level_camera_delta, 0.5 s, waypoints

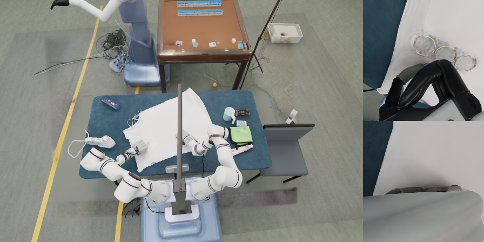R -10 1373 542, -17 95 -27, -60 12 79, 0, tips -12 101 106, -30 106 136, -28 70 86, -43 79 73, -62 80 69. L -306 1371 468, 6 97 -23, 65 13 74, 0, tips 13 99 105, 41 101 134, 33 78 77, 44 84 63, 57 82 49. Camera 1375, -1 88 47, 100 1 0

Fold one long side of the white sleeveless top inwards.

R496503478498498499500t500500500i500500500 L487500520501493502500t500500500i500500500
